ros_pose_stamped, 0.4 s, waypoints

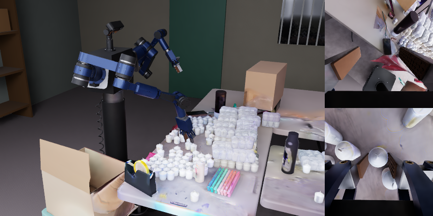R 518 -123 32, 15 34 -93, 90 -43 -1, 36. L 273 485 298, 55 0 -83, 47 -83 31, 75. Camera 932 -1742 847, -32 88 -34, 94 34 0
right_pose: {position: {x: 0.5183, y: -0.1227, z: 0.0321}, orientation: {x: -0.831, y: -0.524, z: -0.157, w: 0.103}}
right_gripper: {position: 0.0364}
left_pose: {position: {x: 0.2731, y: 0.4848, z: 0.2981}, orientation: {x: 0.915, y: 0.283, z: 0.276, w: 0.086}}
left_gripper: {position: 0.0751}

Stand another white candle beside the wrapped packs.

right_pose: {position: {x: 0.5290, y: -0.1082, z: 0.0821}, orientation: {x: -0.829, y: -0.526, z: -0.157, w: 0.102}}
right_gripper: {position: 0.0257}
